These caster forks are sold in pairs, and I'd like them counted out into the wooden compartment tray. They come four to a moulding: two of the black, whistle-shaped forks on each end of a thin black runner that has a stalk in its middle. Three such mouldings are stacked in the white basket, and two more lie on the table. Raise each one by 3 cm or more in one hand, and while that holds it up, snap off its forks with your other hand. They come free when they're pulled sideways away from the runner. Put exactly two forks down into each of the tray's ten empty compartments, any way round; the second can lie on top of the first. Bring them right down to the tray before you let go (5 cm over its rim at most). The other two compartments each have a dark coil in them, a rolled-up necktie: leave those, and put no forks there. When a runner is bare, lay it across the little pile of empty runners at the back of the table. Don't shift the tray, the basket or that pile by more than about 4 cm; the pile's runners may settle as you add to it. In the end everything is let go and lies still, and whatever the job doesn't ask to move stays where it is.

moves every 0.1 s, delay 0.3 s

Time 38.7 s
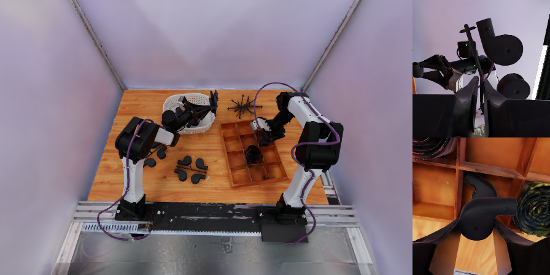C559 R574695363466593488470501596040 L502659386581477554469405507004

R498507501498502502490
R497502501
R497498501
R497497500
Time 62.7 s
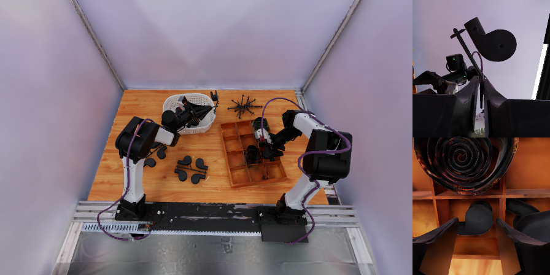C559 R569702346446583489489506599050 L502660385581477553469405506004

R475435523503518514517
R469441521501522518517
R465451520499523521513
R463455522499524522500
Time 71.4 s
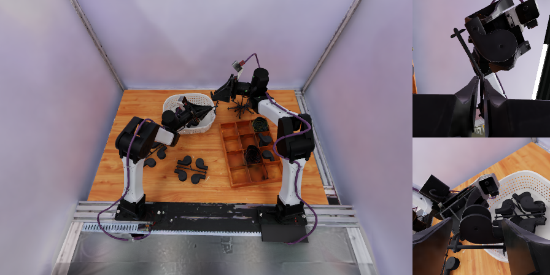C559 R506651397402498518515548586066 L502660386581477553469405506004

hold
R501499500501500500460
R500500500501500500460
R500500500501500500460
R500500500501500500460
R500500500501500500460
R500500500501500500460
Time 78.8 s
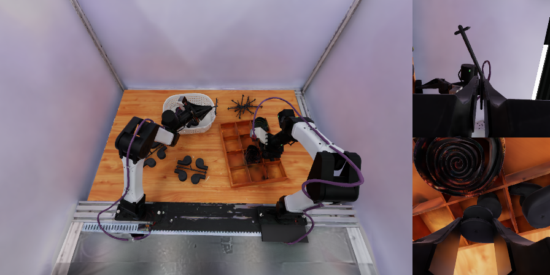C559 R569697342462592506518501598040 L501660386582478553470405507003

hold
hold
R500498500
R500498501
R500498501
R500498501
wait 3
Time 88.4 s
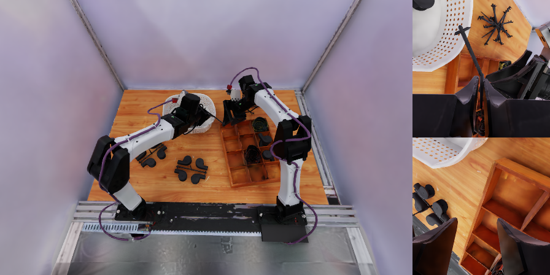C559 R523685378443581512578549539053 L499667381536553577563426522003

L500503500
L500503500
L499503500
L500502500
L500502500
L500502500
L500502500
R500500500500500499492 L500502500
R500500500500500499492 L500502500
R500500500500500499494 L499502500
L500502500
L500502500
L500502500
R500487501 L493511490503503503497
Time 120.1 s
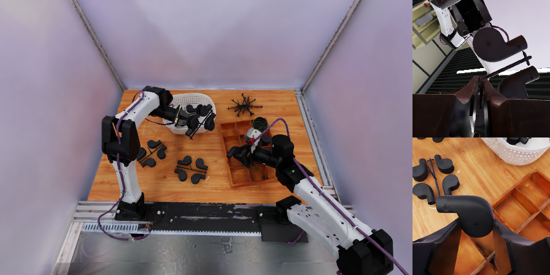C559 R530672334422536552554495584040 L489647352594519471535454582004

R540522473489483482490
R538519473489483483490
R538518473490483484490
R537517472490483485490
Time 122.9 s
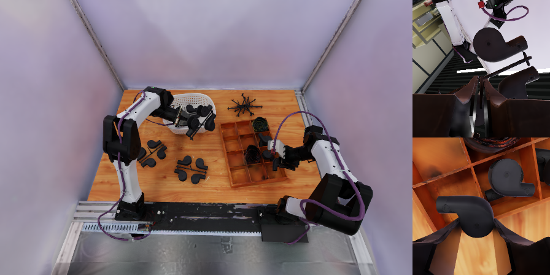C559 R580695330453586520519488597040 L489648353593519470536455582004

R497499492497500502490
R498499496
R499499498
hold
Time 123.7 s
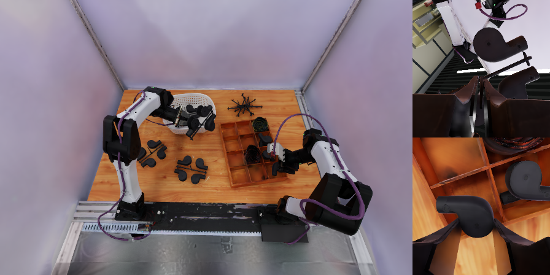C559 R578696325450586514518494598040 L489648353593519470536455582004

R500499502
R500499502
R499499502
R499499502
R500499502
R499499502
R499499502
hold
R499503503
R498506505
R498516504
R498525502
R499523501499500500514
R499515502499500500510
R500506505500500499510
R500504503
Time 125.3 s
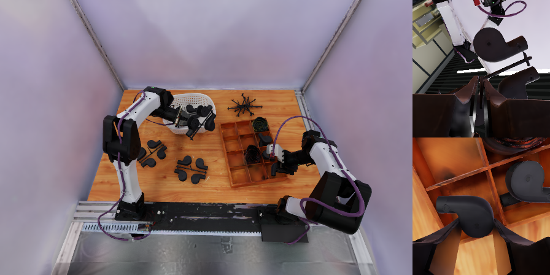C559 R578700325450585515518494598040 L489648353593520470536454582004

R499504501
R499504500
R498487500
R498470499499501500500
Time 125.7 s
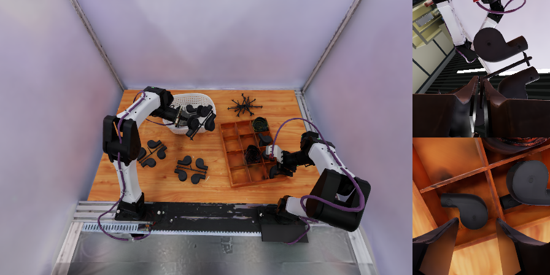C559 R578701326450585515518493598050 L489648353593520470536454582004

R486453504502503506500
R473441508506505512500
R457444508507506519517
R448450506507507524517
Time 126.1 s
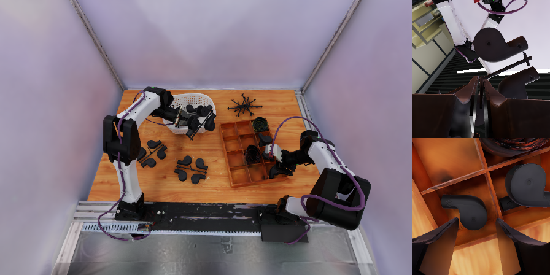C559 R578699327450585515518494598050 L489648353593520470536454582004

R448458507506508525513
R451461510506508525500
R461469511506508521500
R462472513507508521500
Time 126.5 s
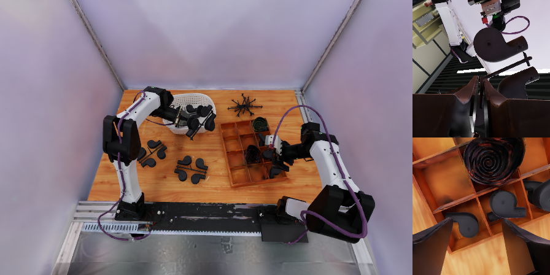C559 R567685330440576523523489597066 L489648353593520470536454582004

R461474513507508521500
R466476513507507518500
R465472517509507519500
R464470520510508520500
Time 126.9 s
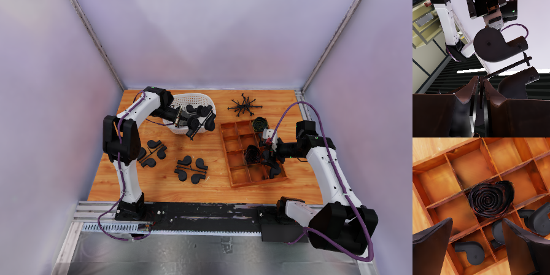C559 R555678332428562530531490594066 L489648353593520470536454582004

R468473518509507518500
R466469520511507519500
R465465523512508520500
R469468522512508518500
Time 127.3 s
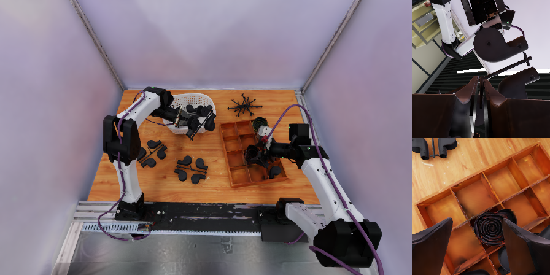C559 R544674334421549536538492592066 L489648353593520470536454582004

R468465524513509518500
R469462529514512519500
R472463528514512518500
R469463529514512518500
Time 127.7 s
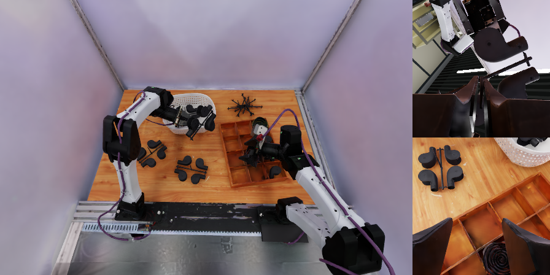C559 R533670335415534540541495591066 L489648353593520470536454582004

R472464531513513518500
R473465530513513517500
R479467527512513516500
R486468526512512513500
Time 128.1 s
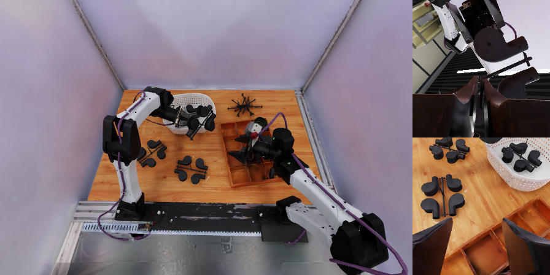C559 R522666339412519544544496590066 L489648353593520470536454582004

R490471524511511511500
R492475522510510509500
R493476520509509508500
R495476518509508507500
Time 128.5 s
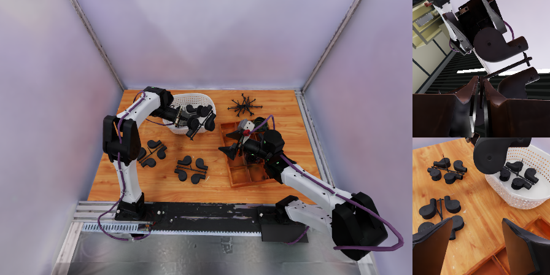C559 R513663343413509549549498587066 L489648353593520470536454582004

R496475518509508507500
R495474518509507507500
R494473517509507507500
R496472516509506507500
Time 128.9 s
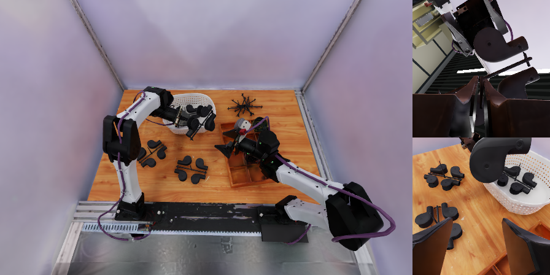C559 R510663345414506551551498586066 L489648353593520470536454582004

R498469516510506507500
R501468515510506507500
R501469514510506506500
R502470514509506506500
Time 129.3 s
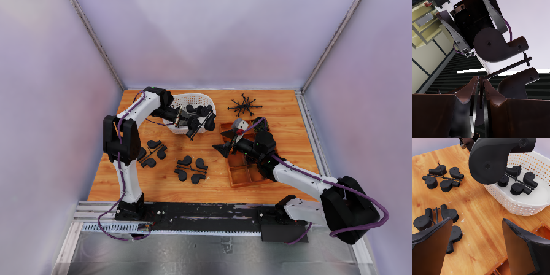C559 R508665346415506552552499586066 L489648353593520470536454582004

R502471513509506505500
R501474511508505505500
R501482507505504503500
R501491503503502502500
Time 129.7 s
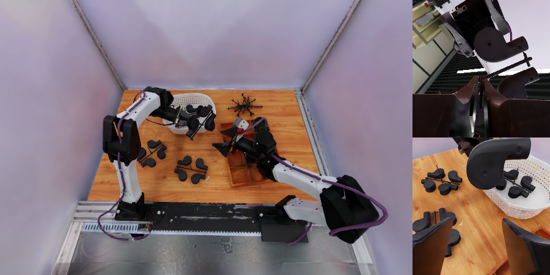C559 R508662348415503553553498585066 L489648353593520470536454582004

R501496501
hold
hold
hold
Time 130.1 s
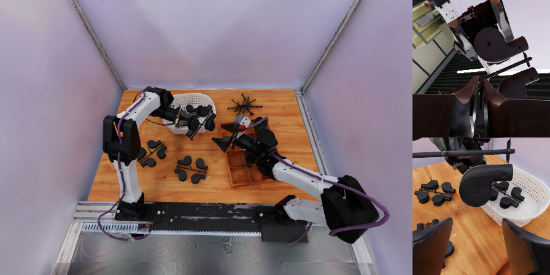C559 R508657350418497557557495582066 L489648353593520470536454582004

hold
R494497502
R489494505
R488493506
R488499507499500498500
R490507507497501497500
R490509507496501496500
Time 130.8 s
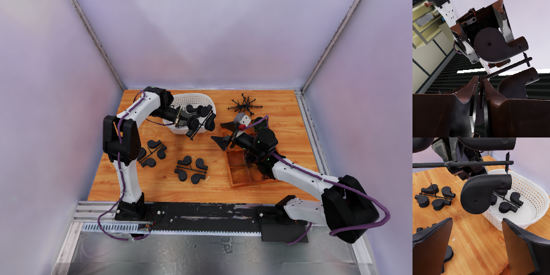C559 R506653351417494556556493582066 L489648352593520470536454582004

R491509506496501496500
R492509506497501496500
R492511506497501496500
R492512506496501495500
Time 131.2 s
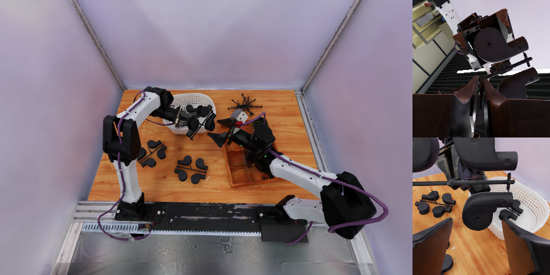C559 R503650352417492556556493582066 L489648352593520470536454582004

R494513505496500495500
R496513504497500496500
R497513503498500496500
R498513502498500496500
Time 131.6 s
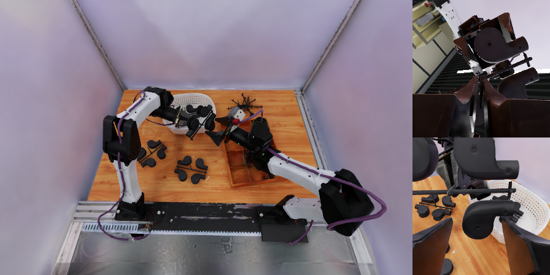C559 R501649354418493556556493582066 L489648353593520470536454582004

R498511502498500497500
R498510502498500497500
R498509502499500497500
R499508501499500497500
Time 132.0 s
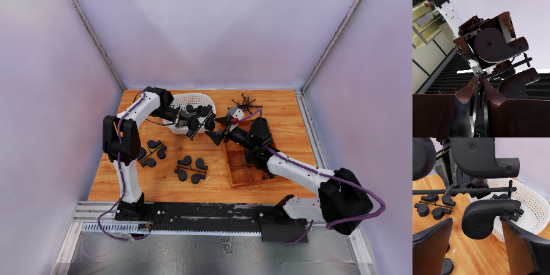C559 R501650354418494556557494582066 L489648353593520470536454582004

R500505500
R500502500
hold
hold
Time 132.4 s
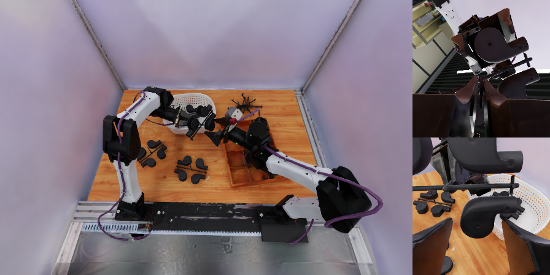C559 R500652354417497556556493582066 L489648353593520470536454582004

hold
hold
R500499500500500500460
R500499500500500500460
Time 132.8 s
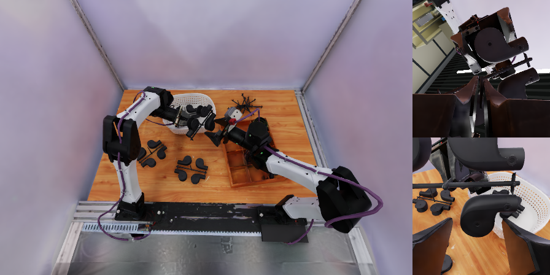C559 R500653354417497556556493582066 L489648353593520470536454582004

R500499500500500500460
R500499499500500500461
R500499499500500500461
R500499499500500500461
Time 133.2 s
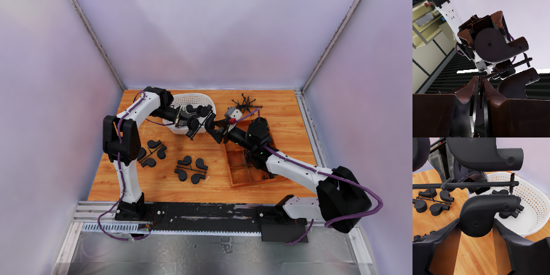C559 R500653355418498557557493582040 L489648353593520470536455582004

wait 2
R507512500
R515525500
R515527500
R520538500
R524548503 L498498502
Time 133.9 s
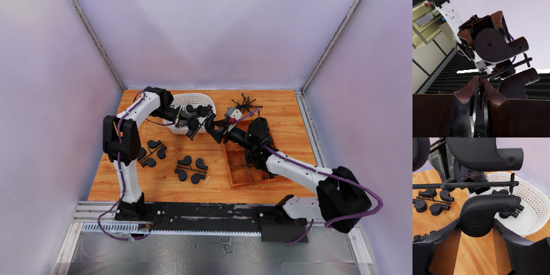C559 R501653355418497557557493582040 L489648352593520470536455582004

R536550497494501497490 L498498503
R547551492490504495490 L497497504501498497497
R547548493486506494490 L495495505501497496497
R548538489483509491490 L494495506501497496497
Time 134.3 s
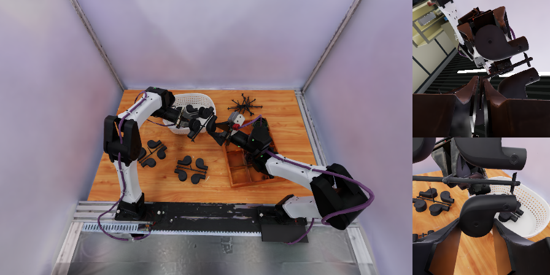C559 R502655353415490552553488584040 L490649351592522468539457581004

R537518479484506491490 L498496503502499497497
R528513478486504492490 L501496499
R533523478482506489490 L502497498
R536537479477507486490 L502498498
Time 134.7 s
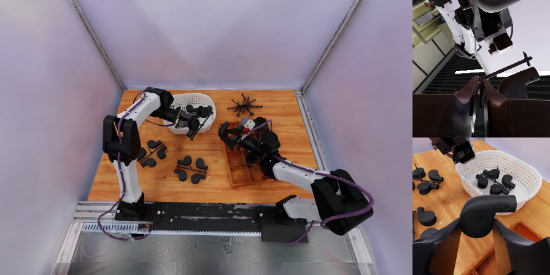C559 R516666353420501560560493580040 L489649353593520470536457583004

R542541478473509484490 L502498498
R545532477474510484490 L502499498
R544527477475510484490 L502499499
R545530475474510483490
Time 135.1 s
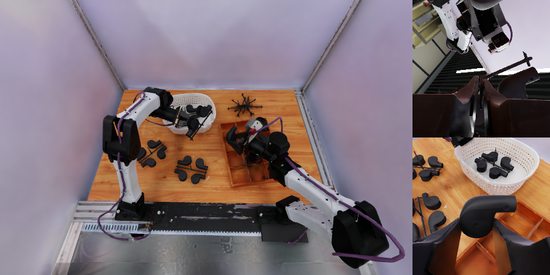C559 R525667346424515563564498577040 L489648353594519470535455582004

R545534473473510482490
R545533472473510482490
R545531471474510483490
R545528471475510484490
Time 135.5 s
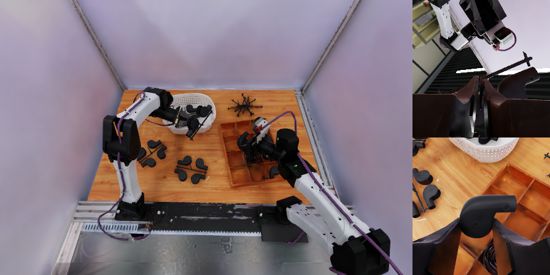C559 R537670342434538565571503570040 L489648353594519470535455582004

R545527471475510484490
R544527470475510484490
R544528470474510484490
R544529470475510484490
